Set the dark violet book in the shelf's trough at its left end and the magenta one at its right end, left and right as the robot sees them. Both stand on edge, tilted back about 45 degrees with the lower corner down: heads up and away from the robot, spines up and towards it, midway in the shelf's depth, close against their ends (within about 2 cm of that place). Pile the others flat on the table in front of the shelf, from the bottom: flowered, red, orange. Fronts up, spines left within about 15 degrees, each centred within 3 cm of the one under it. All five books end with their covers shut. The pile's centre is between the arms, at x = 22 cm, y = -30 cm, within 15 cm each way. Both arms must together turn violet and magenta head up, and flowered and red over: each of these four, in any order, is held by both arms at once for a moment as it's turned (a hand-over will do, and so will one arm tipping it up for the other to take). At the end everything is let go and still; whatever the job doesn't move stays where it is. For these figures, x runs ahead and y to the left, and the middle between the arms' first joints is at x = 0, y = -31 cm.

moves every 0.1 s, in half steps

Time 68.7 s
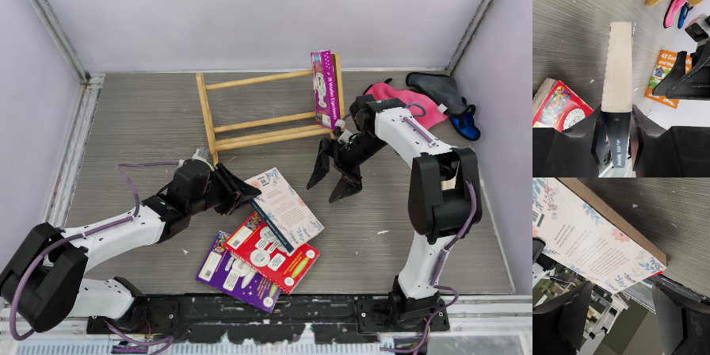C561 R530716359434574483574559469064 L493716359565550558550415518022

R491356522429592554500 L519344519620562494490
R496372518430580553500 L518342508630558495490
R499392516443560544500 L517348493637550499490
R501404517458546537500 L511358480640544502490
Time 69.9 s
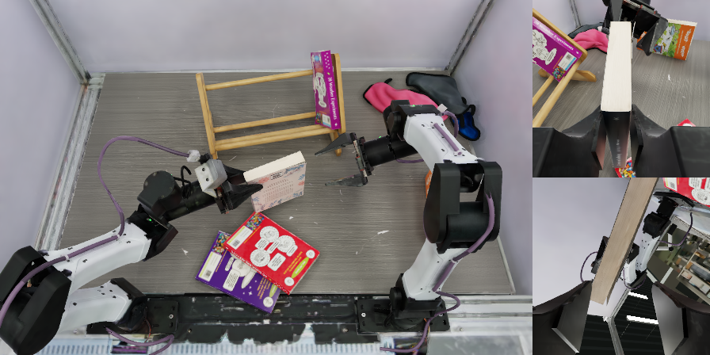C561 R530697361410543494528547416064 L497689350594492534534513407022

R503478505508502501500 L507470466589514513490
R500490506 L505472472573510508490
R499498508 L501472479554508501490
R500498506 L499472483541506497490
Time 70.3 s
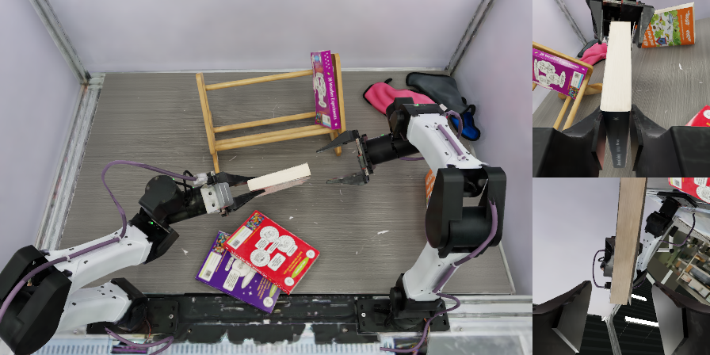C561 R530695362410543496527549417064 L499689347596492526527538412022

R500500506 L498472487531504496490
R499502502 L497474489525502494490
R499504502 L497476489521502494490
R500506500 L496476488519502494490
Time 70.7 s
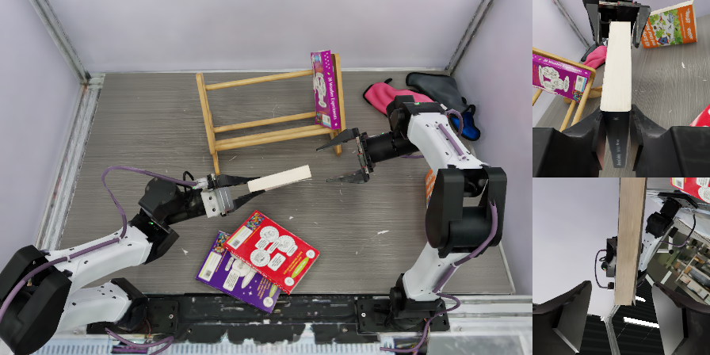C561 R530694362410543496527550418064 L499689347597491524526543414022

R500506500 L497476491517502493490
R500506500 L496476492513502492490
R500506500 L499480497510500495490
R500506500 L499488497506500496490
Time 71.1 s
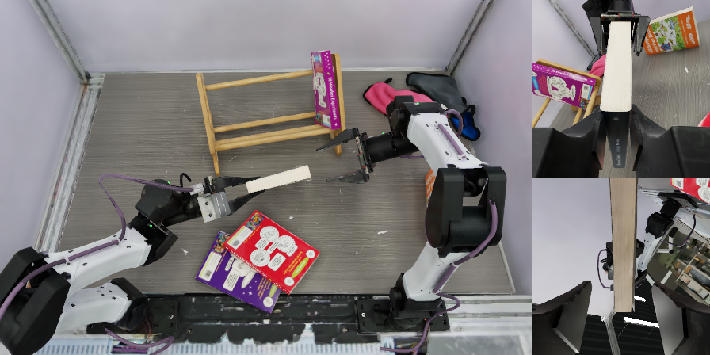C561 R530694362410543496527550418064 L498686346597487523526548416022

L500498500
hold
L501506503
L501508503
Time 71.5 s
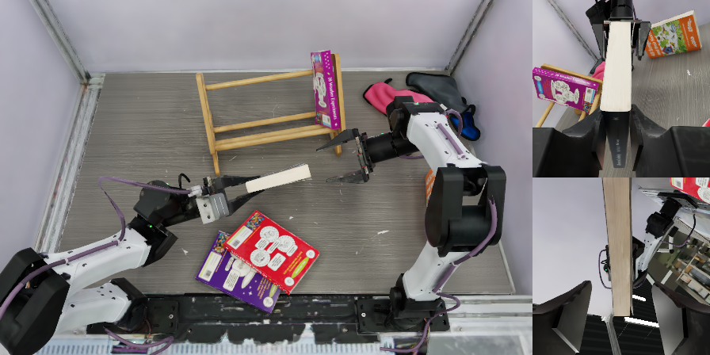C561 R530695362410543496527549417064 L498685345596485522527550417022

L501508503
L501508503
L501508503
L501508503
L501508503
L501508503
L500506500
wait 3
R484504497
R470506494
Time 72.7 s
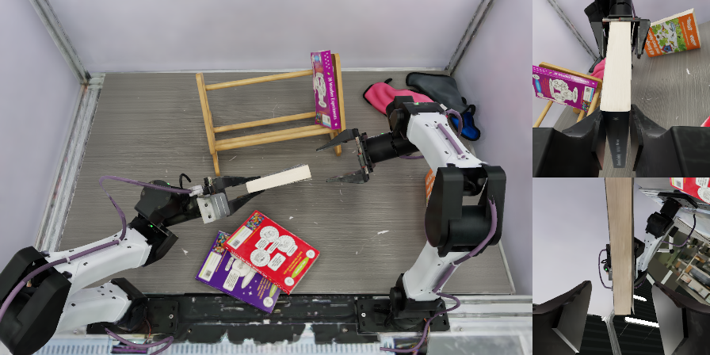C561 R530695362410543496527549417064 L498686346596486522526549417022

R447510489
R427508484501498503500
R425498486506500502492
R432492494508502503492
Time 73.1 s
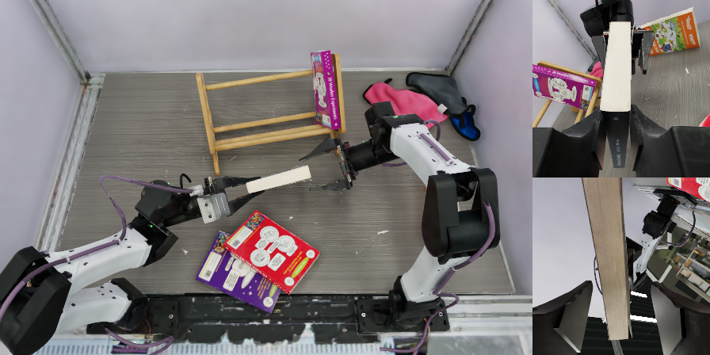C561 R520699358410543491530545416060 L498686346597486522526549417022

R454488504508504503460
R472490510508506501460
R486492510508506501460 L500496500
R492492504506504500477 L499494502
